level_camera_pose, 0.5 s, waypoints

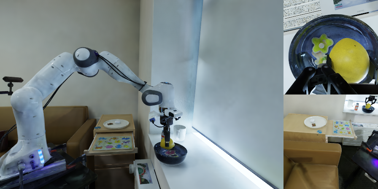R 143 381 765, 2 100 1, 12 -1 99, 61. Camera 506, 0 13 99, 100 0 0
R536595441502600501512499599061

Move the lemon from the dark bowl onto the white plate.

R510580479500600500514500599021
